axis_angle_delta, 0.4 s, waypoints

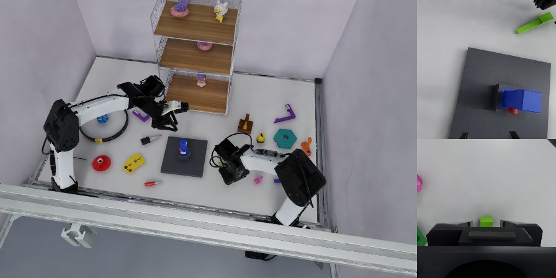R 188 -189 29, 18 11 -98, -58 81 -1, 40. L 308 50 158, 2 -61 -79, -98 -18 11, 28. Camera -390 -180 1202, 53 7 -84, 15 -99 1

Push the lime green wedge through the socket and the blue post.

right position: 0.1 0.4 -1.7; rotation: 0.59 0.65 -0.48 1.3; gripper: 4.0
left gripper: 2.8
